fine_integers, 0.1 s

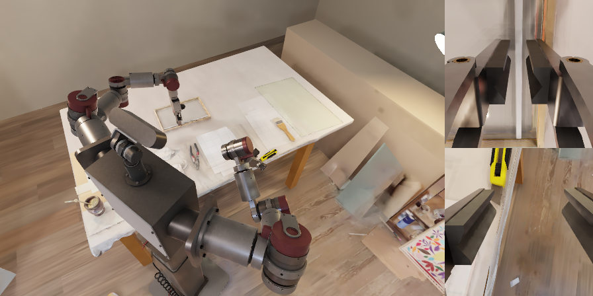R 487 -114 112, 63 -13 -77, -24 -97 -2, 52. L 497 459 23, 0 -1 -100, -48 -87 0, 12. Camera -220 -413 1154, 50 37 -78, 60 -80 0
48685,-11408,11155,28757,-3607,10491,5190,49743,45908,2345,30366,-7856,62,1238

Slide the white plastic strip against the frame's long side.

48685,-11406,11155,28751,-3615,10503,5208,49835,45818,2710,30363,-7850,44,1966
